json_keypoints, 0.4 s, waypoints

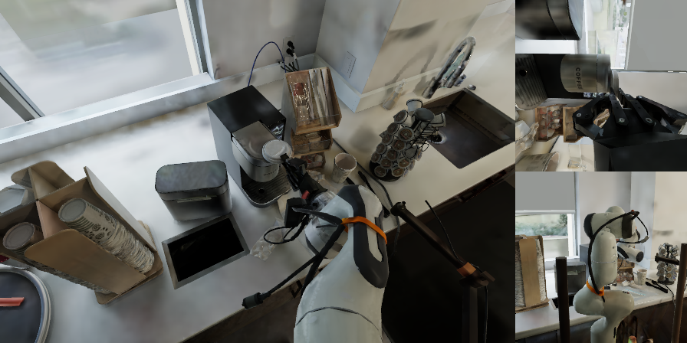R 579 -357 337, 100 3 -5, 5 0 100, 15. Camera 197 -61 958, 51 -27 -82, -47 -89 0
{"arm": {"points": [459.1, -360.4, 342.8, 578.0, -356.9, 319.1, 579.8, -356.7, 354.3]}}

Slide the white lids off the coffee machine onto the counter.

{"arm": {"points": [455.6, -358.2, 343.7, 574.8, -354.9, 326.7, 575.9, -354.9, 346.7]}}
